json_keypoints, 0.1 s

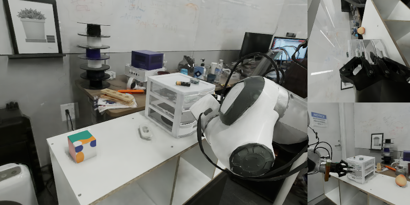R 604 2 106, 73 -65 -20, -14 14 -98, 29. Camera 278 504 365, 70 -59 -40, -61 -79 9
{"arm": {"points": [516.5, 80.4, 130.4, 607.9, -1.1, 130.4, 600.9, 6.0, 81.9]}}

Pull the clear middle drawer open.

{"arm": {"points": [519.3, 78.6, 127.3, 609.2, 0.0, 112.0, 606.0, 2.7, 92.4]}}
